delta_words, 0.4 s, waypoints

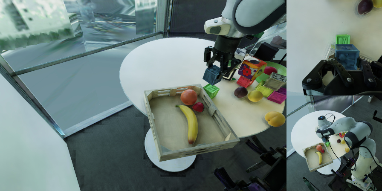R 302 358 475, 3 100 0, 52 -2 -86, 50. Camera 503, 0 72 69, 100 0 0

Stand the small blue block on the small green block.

R right 25 down 29 away 4 tipnear 1 ccw 7 tipleft 2 close 39
